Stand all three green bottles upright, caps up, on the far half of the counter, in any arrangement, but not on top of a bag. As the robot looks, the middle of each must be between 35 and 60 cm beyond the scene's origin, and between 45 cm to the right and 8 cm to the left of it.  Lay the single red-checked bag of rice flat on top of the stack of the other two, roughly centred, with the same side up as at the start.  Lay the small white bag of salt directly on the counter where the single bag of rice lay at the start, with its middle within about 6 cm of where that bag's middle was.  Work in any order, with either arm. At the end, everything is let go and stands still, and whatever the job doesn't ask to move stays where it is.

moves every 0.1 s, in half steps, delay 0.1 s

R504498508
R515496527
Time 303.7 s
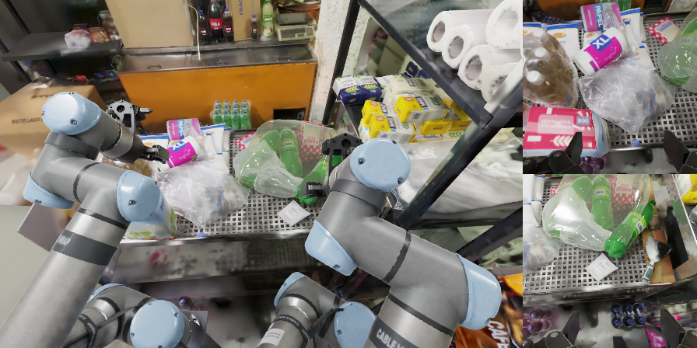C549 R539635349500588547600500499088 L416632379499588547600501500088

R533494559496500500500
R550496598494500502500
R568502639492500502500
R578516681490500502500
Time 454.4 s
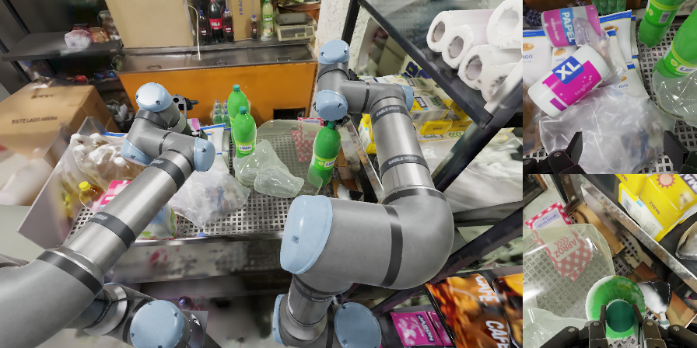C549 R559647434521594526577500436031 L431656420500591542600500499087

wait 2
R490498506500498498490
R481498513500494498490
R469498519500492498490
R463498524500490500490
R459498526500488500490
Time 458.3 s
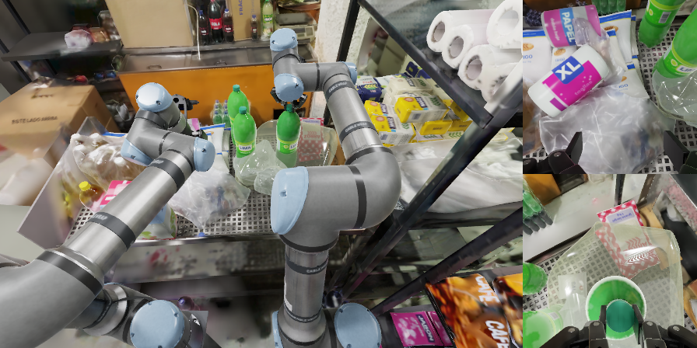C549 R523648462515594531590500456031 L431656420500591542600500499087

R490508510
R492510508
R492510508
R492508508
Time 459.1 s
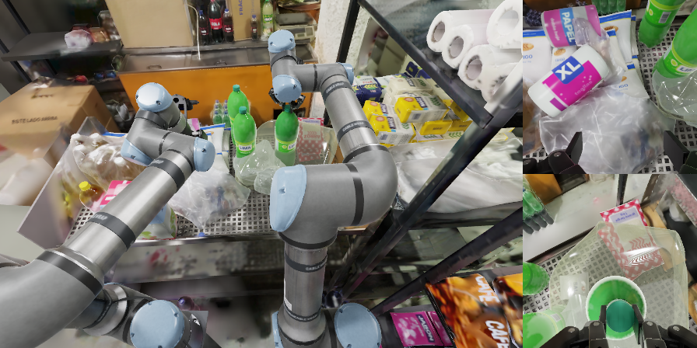C549 R521650463515594531590500457031 L431656420500591542600500499087

R498510504
R498510502
R498510502
R498510502
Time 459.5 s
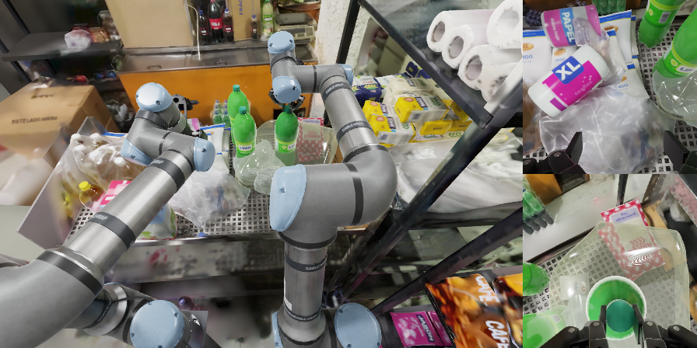C549 R521651463515594531590500457031 L431656420500591542600500499087

R498510502
R498510502
R498510502
R498510502
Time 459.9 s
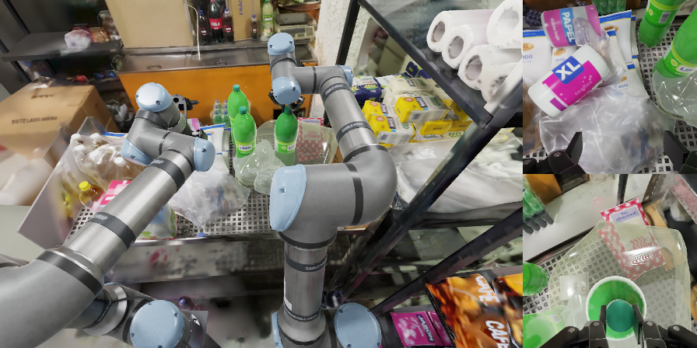C549 R521652464515594531590500457031 L431656420500591542600500499087

R498508502
R500506502
R500504502
hold
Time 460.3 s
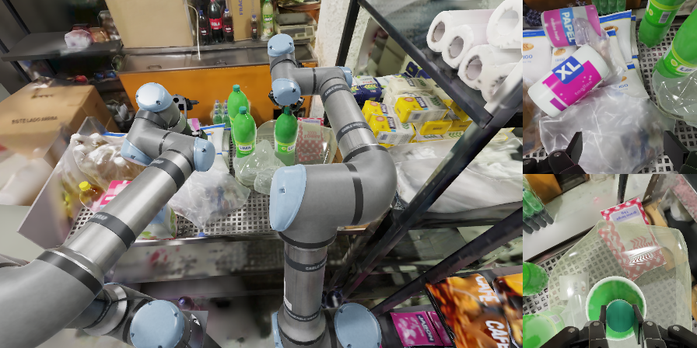C549 R521653464515594531590500457031 L431656420500591542600500499087

hold
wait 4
R498500500500500500530
R498500500500500500530
R500500500500500500530
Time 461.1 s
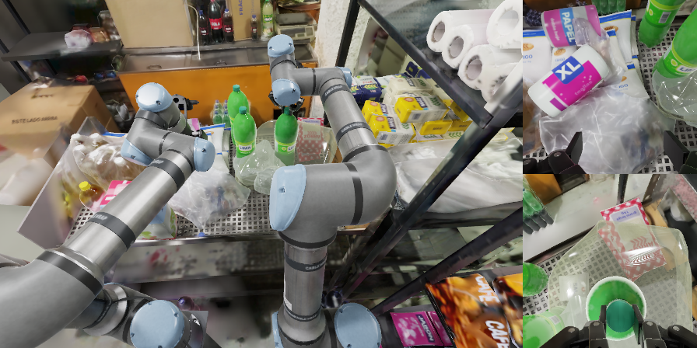C549 R521653464515594531590500457031 L431656420500591542600500499087

R500498500500500500530
R500500498498500500524
R500502496498500500509
R500502496
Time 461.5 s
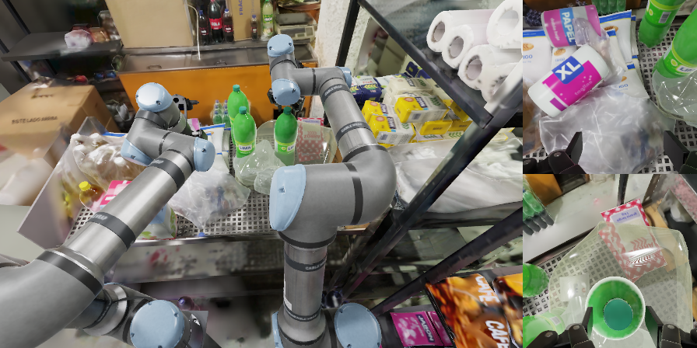C549 R521653464515594531590500457061 L431656420500591542600500499087

R500504498
hold
hold
hold
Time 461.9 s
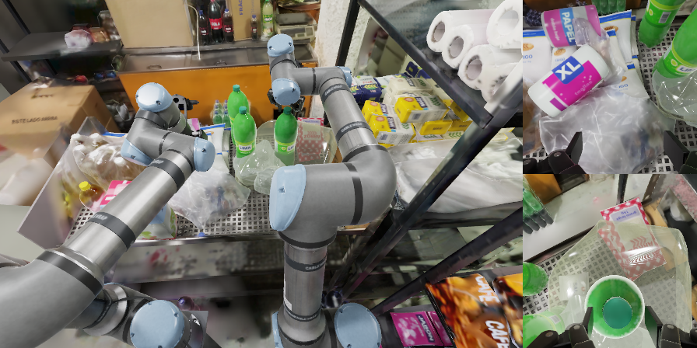C549 R521653464515594531590500457060 L431656420500591542600500499087

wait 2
R500490498
R500478494
R500466490
R499456486
R499450484
R499450484
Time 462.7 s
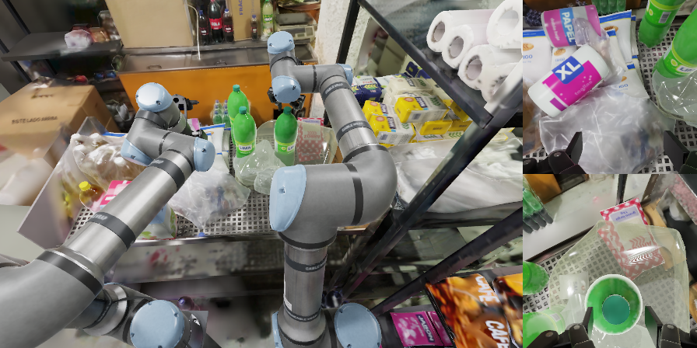C549 R521650463515594530590500457060 L431656420500591542600500499087

R499452482502500500528
R499454478502500500527
R499454474502500500527
R501454470500500500528
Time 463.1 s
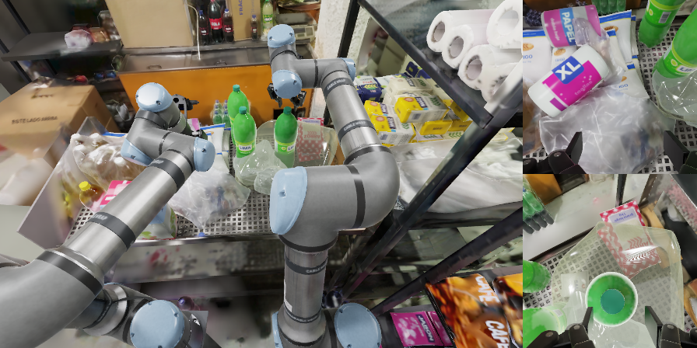C549 R521645461515594530590500457066 L431656420500591542600500499087

R501454468500500500515
R501454468
R499456468
R499456468
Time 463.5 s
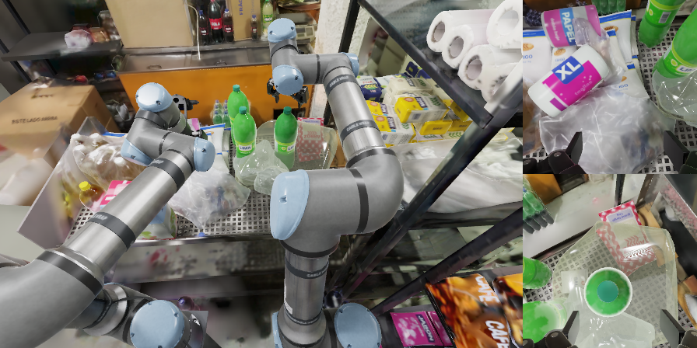C549 R521640457515594530590500457087 L431656420500591542600500499087

R499466476
R499474484
R500482490
R500488494
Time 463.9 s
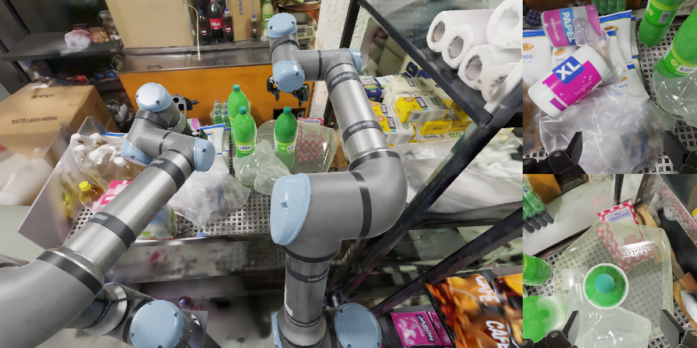C549 R521637454515594530590500457087 L431656420500591542600500499087

R500492496
R500492498
R500494498
R500496500
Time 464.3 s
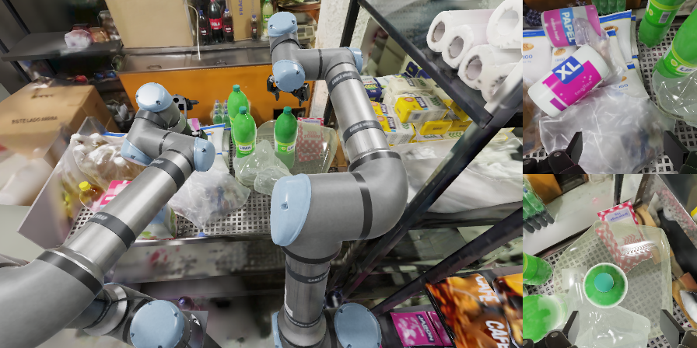C549 R521636454515594530590500457087 L431656420500591542600500499087

hold
hold
hold
hold
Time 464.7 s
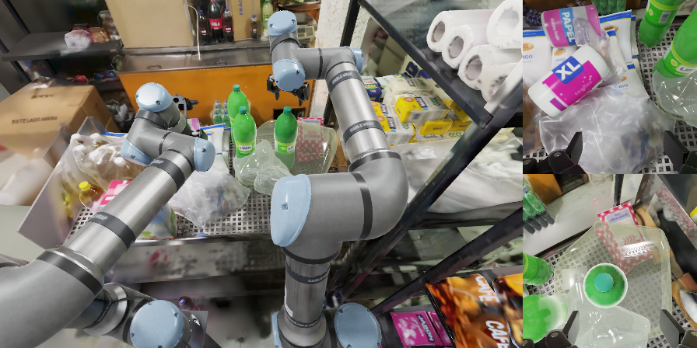C549 R521635454515594531590500457087 L431656420500591542600500499087

hold
hold
hold
hold
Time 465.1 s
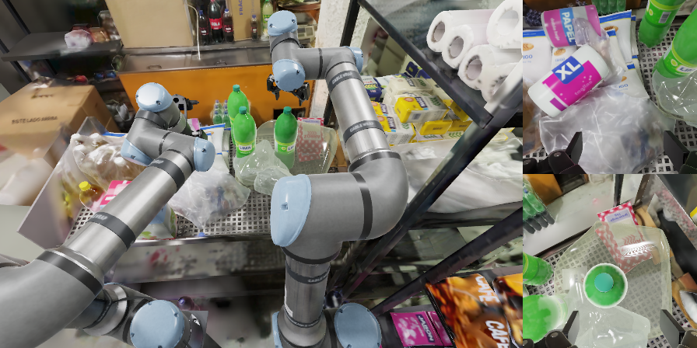C549 R521635454515594531590500457087 L431656420500591542600500499087

hold
hold
hold
hold
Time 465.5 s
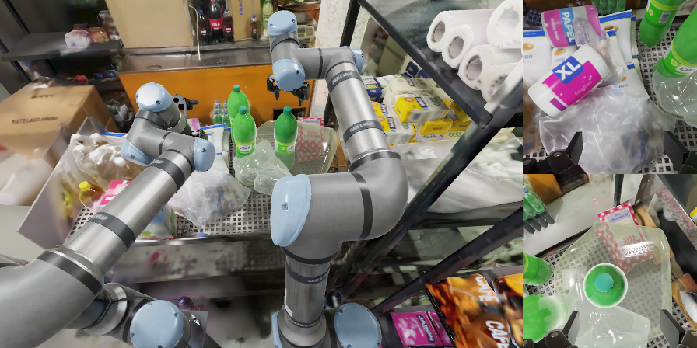C549 R521635454515594531590500457087 L431656420500591542600500499087

hold
hold
hold
hold
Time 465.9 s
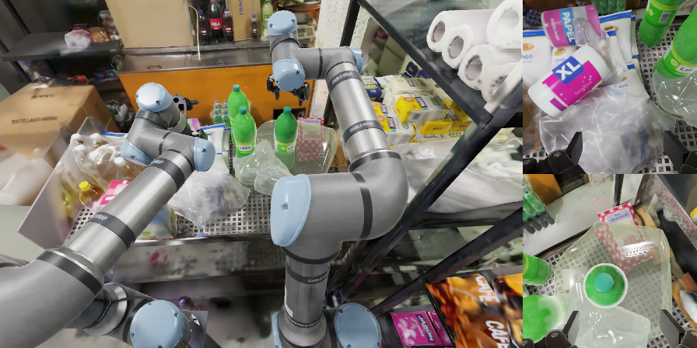C549 R521635454515594531590500457087 L431656420500591542600500499087

done
